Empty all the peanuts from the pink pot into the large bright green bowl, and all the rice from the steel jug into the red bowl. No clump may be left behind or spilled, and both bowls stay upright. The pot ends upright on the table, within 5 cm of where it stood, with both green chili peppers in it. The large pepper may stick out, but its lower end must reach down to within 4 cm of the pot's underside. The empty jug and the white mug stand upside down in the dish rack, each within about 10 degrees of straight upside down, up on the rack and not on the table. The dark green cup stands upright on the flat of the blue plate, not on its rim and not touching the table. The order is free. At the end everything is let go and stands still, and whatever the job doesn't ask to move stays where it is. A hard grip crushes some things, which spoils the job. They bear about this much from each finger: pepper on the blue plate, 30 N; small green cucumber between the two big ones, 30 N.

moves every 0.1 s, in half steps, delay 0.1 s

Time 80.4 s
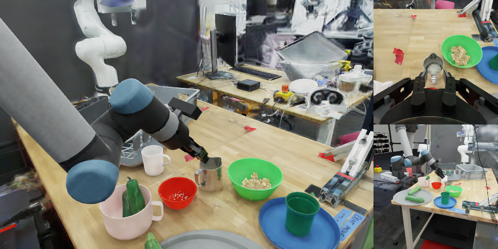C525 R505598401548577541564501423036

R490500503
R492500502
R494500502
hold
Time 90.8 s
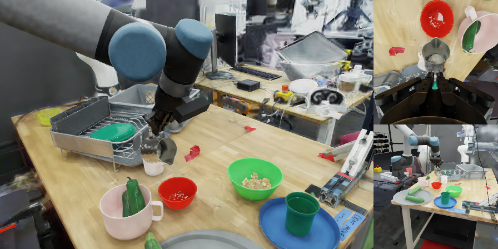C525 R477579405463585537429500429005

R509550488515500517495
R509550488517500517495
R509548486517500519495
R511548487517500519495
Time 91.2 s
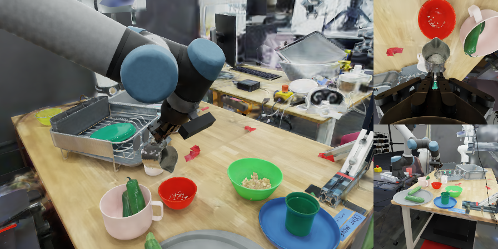C525 R478585403458580542429500429005

R515542483521500521495
R519538481523500523495
R523530477527502527495
R525524475530502530495
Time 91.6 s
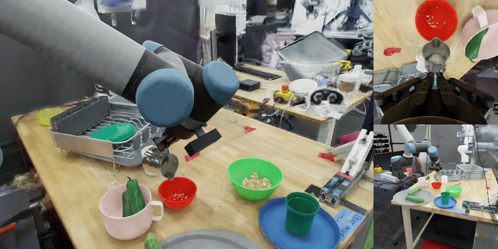C525 R480590401451573548430500429005

R527516473532502532495
R530510472532502534495
R530506472534500534495
R530504470534500534495
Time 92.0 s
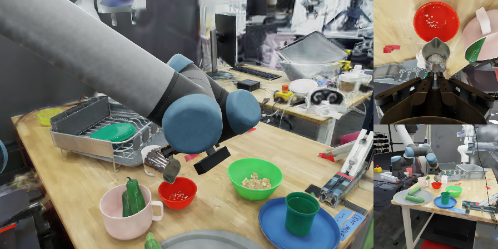C525 R483592398443559557429500429005

R530502470534500534495
R530502470534502534495
R530500470534502534495
R530498472534502534495
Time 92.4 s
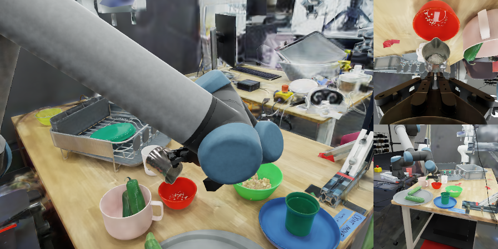C525 R486592395435542564430500429005

R530498472534502534495
R530496472534502536495
R530498472534502536495
R528500471532502534495
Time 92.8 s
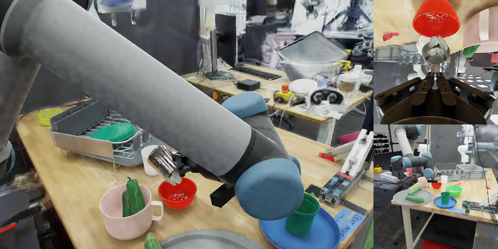C525 R489591391431524568430500429005

R525500475530502532495
R523502477528502530495
R521504479527500527495
R519504481525500525495
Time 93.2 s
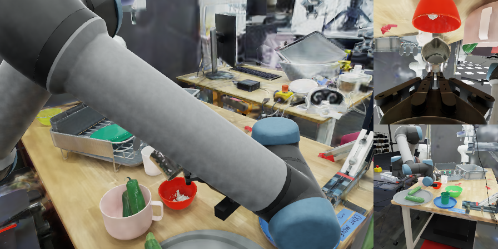C525 R493590388429506571429500429005

R517506481523500523495
R515506483521500521495
R515506485519500519495
R513506487517502519495
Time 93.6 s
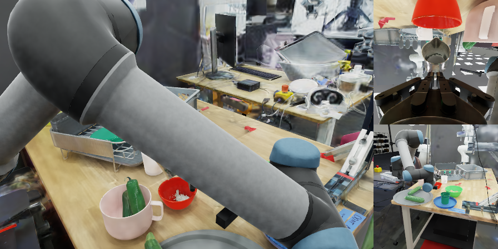C525 R495591386429492570430500429005

R509504488513502515495
R506504492509502511495
R502502494506500506495
R502500496
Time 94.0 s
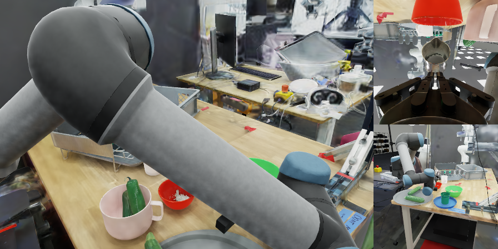C525 R496591385430484570429500429005

R500492496
R500484498
R500480498
R500478498
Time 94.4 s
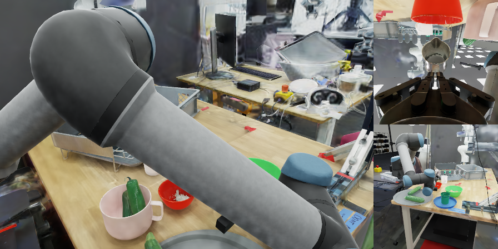C525 R496590385430483570429500429005

R500482498
R500486498
R500492498
R500494498
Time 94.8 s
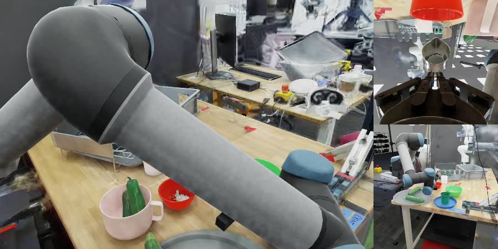C525 R496588385430482569429500429005

hold
hold
hold
hold
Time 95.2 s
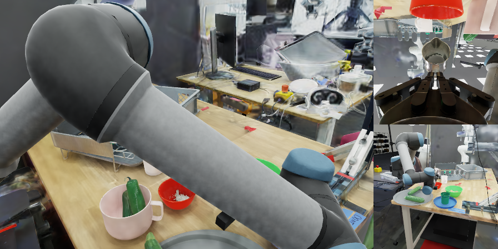C525 R496587385430482570429500429005

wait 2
R501502514490510497495
R503504526480520495495
R504506538470528490495
R504506544464534490495
R505508548461536488495
R505506550461538488495
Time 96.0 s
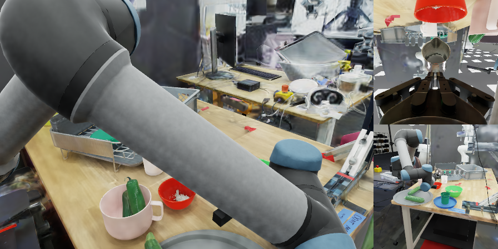C525 R497588389437492577423495437005

R507506550459540488495
R507506550459540488495
R507506550459540488495
R507506550461540488495
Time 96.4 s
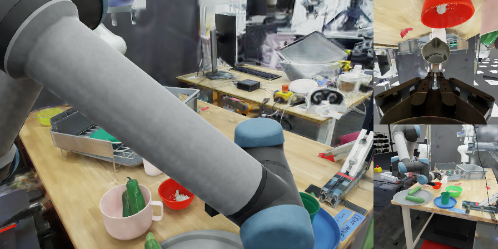C525 R497588394450510586413490451005

R507506550461540488495
R505504552461540488495
R505504552461540488495
R505502552461540488495
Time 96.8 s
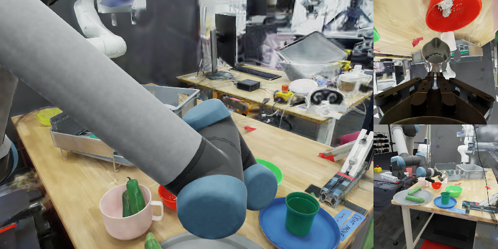C525 R498590400466528590406488468005

R505502552461540488495
R505502552461540488495
R503502552461540488495
R503502552461540488495
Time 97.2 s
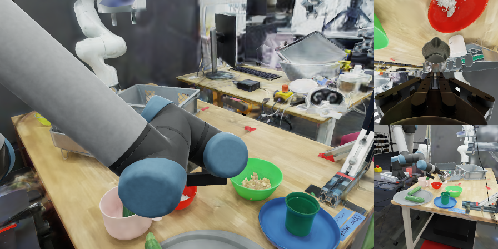C525 R499590406482545588402488486005

R503500552461540486495
R503500550461540486495
R503502548463538486495
R504506546465536488495
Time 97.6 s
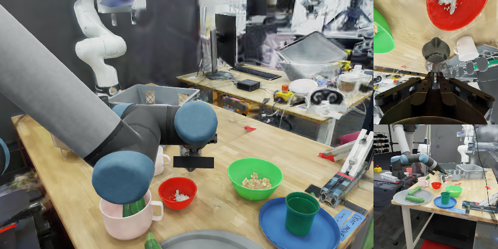C525 R500591412498560580400493503005

R502514538472530491495
R500522530478522493495
R499532520486514495495
R497542512492508498495
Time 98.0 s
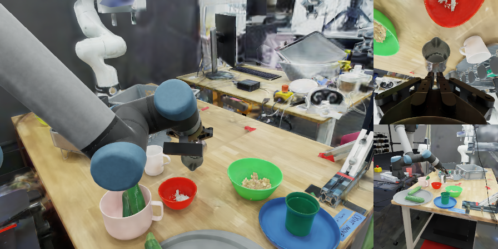C525 R501592416511569571401499517005

R498548508
R496552506
R496554504
R496556504
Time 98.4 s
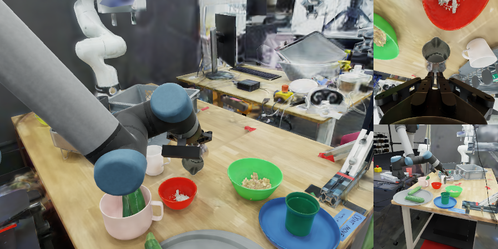C525 R501597417514571569402500519005

R496554504
R496552504
R494546504
R494540504
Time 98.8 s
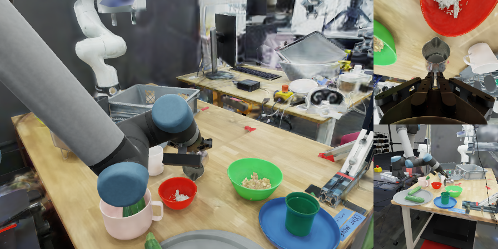C525 R501602417514571569402500519005

R494532504
R494526504
R494520504
R496516502
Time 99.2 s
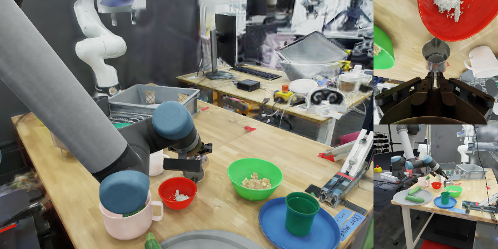C525 R501606417514571569402500519005

R496512502500500502519
R494510502500500502519
R494510502500500502519
R494510502500500502519
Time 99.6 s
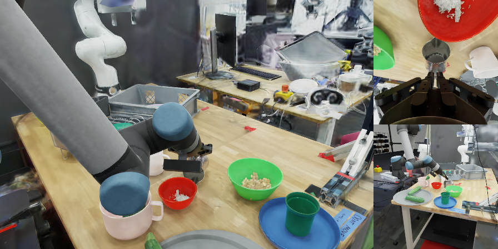C525 R501606417514571569402501519009

R496510506496500504512
R496510508490500503500
R497506512476500507500
R501504516462500508500
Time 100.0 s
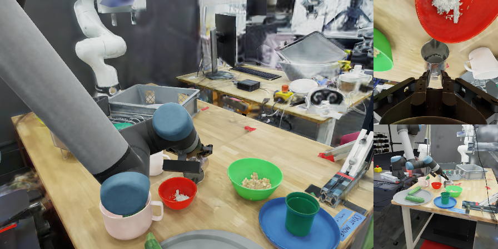C525 R500607417513572568402500520024

R503498514449500509500
R503494512441500511500
R504492508437498511500
R502492506435498513500
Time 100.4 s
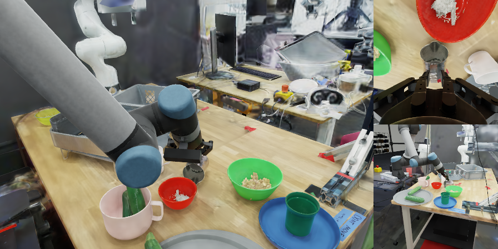C525 R501608419510584553402499520024

R502492504433498512500
R502492504431500512500
R502494504431500510500
R502496506431500510500
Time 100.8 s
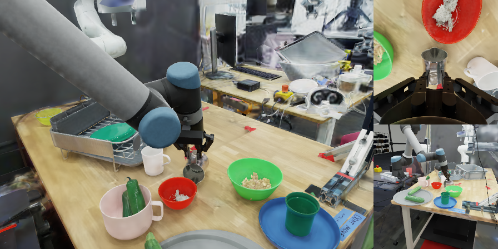C525 R501608419504596528402499519024

R502498506431500512500
R502498506431498512500
R502496506431498512500
R502494506433498512500
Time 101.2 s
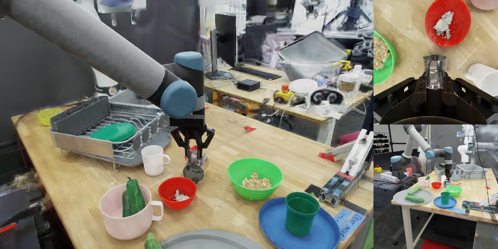C525 R501609419499600499402499520024

R500492506433500512500
R500492506433500512500
R500492506431500512500
R502492506431500512500
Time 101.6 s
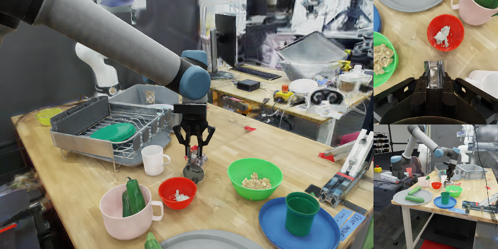C525 R501608420494596471402499520024

R502492506431498512500
R502492506433498512500
R502494506449498509500
R502496506451498509500
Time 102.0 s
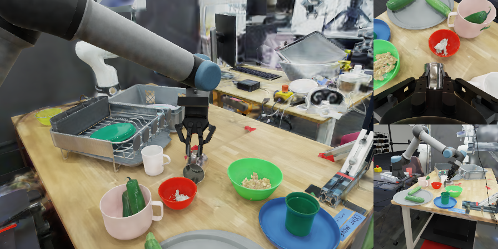C525 R501608420489583446402500520024

R502498506453500510500
R502500506458500508500
R500500506458500508500
R500500506458500508500
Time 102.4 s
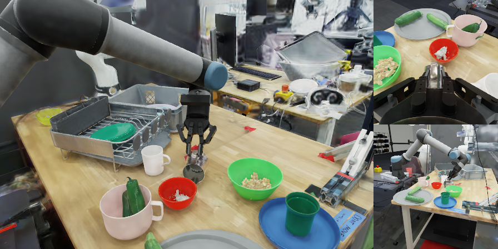C525 R501607420486570430402500520024

R500500506458500508500
R500502506456500508500
R500502506455498510500
R500502504466498506500
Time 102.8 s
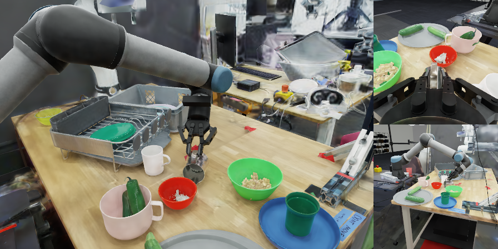C525 R501608421484556419402500520024

R500502504476498505500
R500500504486500503500
R500500504494500502500
R500500502498500500476
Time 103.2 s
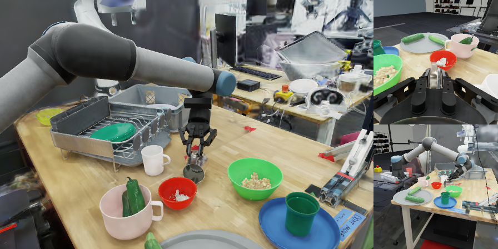C525 R501608421483546413402500519024

R500500502498500500476
R500500502500500500476
hold
R500500502500500500487
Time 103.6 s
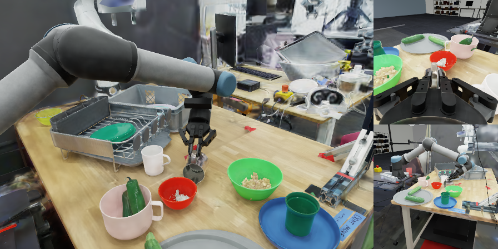C525 R501608421483545412402500519009

R500500500500500500495
R500500500500500500495
R500500500500500500495
R500496500
R500494500
R500482500
R500472500
R500462500504500498495
R502452500508500498495
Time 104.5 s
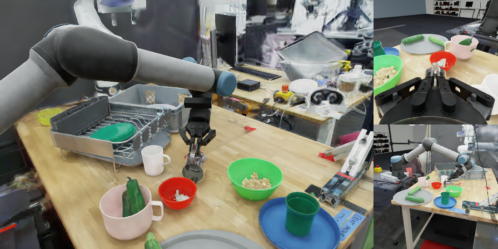C525 R501607421483545412402500519005

R502448502520502493495
R502446502533504490495
R502446502545504486495
R502446500553506483495
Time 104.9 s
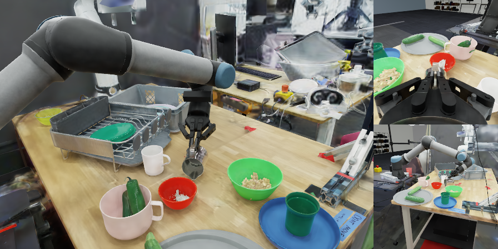C525 R501602422483551416402500520005

R502446500559506481495
R502446500561506481495
R502446500563506481495
R502446502563506481495
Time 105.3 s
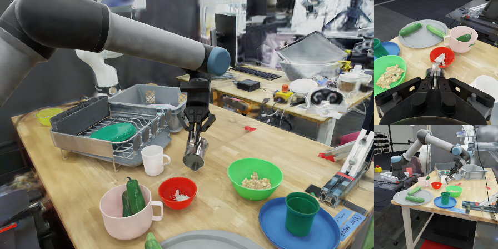C525 R501596422485570430403502523005

R502446502563506479495
R502446502563506479495
R504446502563506479495
R504446502565506479495
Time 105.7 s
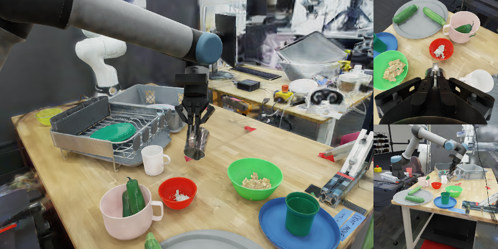C525 R501591423490586451403503526005

R504446502565506479495
R502444502565504479495
R502444502563504479495
R502444502561504479495
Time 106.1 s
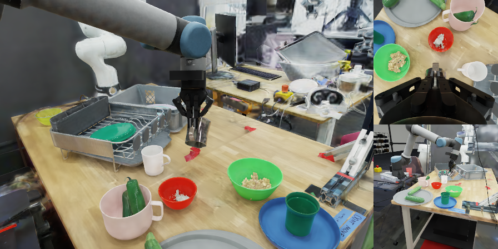C525 R501585423496597476404504529005

R502452502553504483495
R502458500545504486495
R502470500531504490495
R502478498520502493495
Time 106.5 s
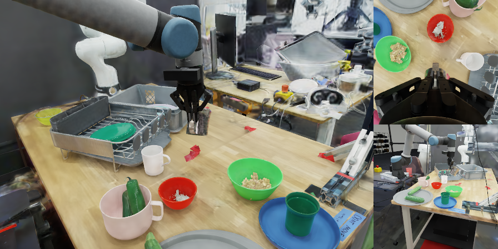C525 R502580424503600498405503532005

R502486498510502495495
R500490496506500496495
R500492496
R500492496
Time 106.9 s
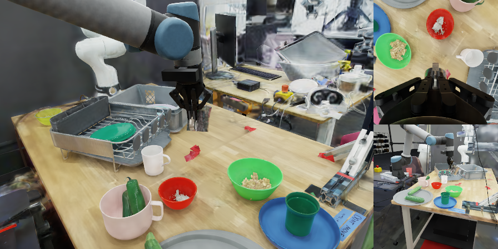C525 R502579424505600504406503533005

R500494496
R500496498
hold
hold
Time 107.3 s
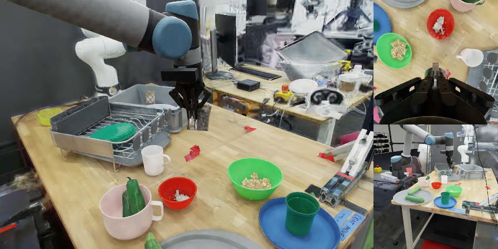C525 R502578424506600505405504532005

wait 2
R495502512
R482504541506502496495
R459508586513504491495
R429512634523504483495
R392512678533506480495
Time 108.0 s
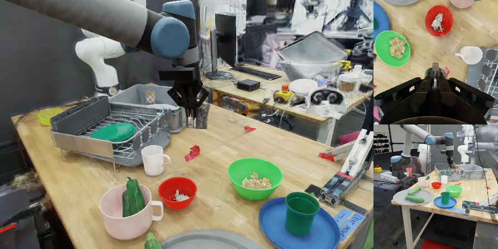C525 R500578428507599507406505533005

R356510711541506478495
R377506670535504484495
R352500676539504486495
R330494673543502488495
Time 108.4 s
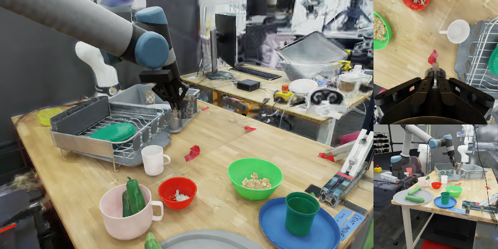C525 R486579449516596521407508536005

R308488674546500492495
R342490636538500494495
R341486620538498498495
R356486598532498500495
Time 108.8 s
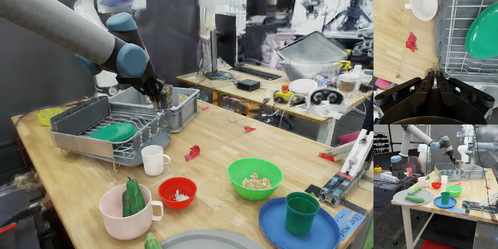C525 R467578469520591537408505538005

R380488576526498501495
R413490551518498501495
R444494531512498501495
R469496516506500500495
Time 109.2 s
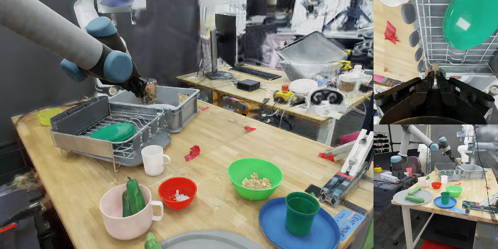C525 R453577479520586547407501538005

R483498509
R492500506
R494500504
R496500502
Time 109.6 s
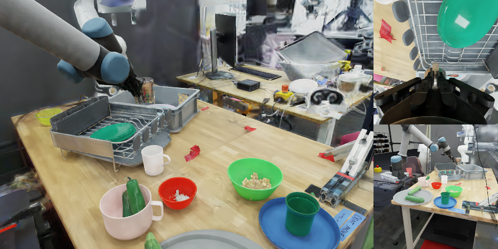C525 R450577480520585549407500538005

hold
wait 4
R504512502
R504524502
R506534504
